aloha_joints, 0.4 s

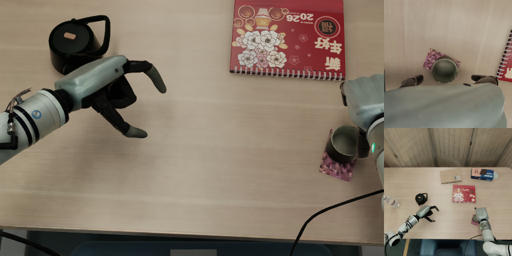R joints 36 -91 12 -105 -26 75 -74, 362 -257 76, -1 9 -100, 99 11 0, 85, tips -17 72 139, -23 144 146, -29 68 88, -42 76 75, -56 79 64. L joints -43 -92 -3 -76 84 48 -32, 365 69 115, -25 -80 -54, 95 -31 2, 71, tips -12 78 135, 1 139 148, 13 72 90, 29 79 81, 45 83 69. Camera -1 4 847, 42 0 -91, 2 -100 1
[-0.746, -1.599, -0.045, -1.322, 1.463, 0.843, -0.558, 0.67, -0.012, 0.078, 0.135, 0.001, 0.139, 0.148, 0.013, 0.072, 0.090, 0.029, 0.079, 0.081, 0.045, 0.083, 0.069, 0.620, -1.594, 0.203, -1.839, -0.455, 1.303, -1.283, 0.81, -0.017, 0.072, 0.139, -0.023, 0.144, 0.146, -0.029, 0.068, 0.088, -0.042, 0.076, 0.075, -0.056, 0.079, 0.064]

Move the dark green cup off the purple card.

[-0.795, -1.636, -0.026, -1.231, 1.520, 0.823, -0.678, 0.64, -0.012, 0.078, 0.135, 0.001, 0.139, 0.148, 0.013, 0.072, 0.090, 0.029, 0.079, 0.081, 0.045, 0.083, 0.069, 0.620, -1.596, 0.202, -1.835, -0.455, 1.300, -1.283, 0.79, -0.017, 0.072, 0.139, -0.023, 0.144, 0.146, -0.029, 0.068, 0.088, -0.042, 0.076, 0.075, -0.056, 0.079, 0.064]
